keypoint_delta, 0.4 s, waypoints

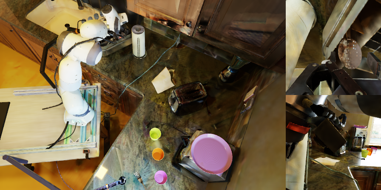R -134 1097 1118, 21 91 36, -86 -1 52, 58. Camera 1281, 2 89 45, 100 -2 0

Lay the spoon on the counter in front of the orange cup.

R501501500496499502504500498
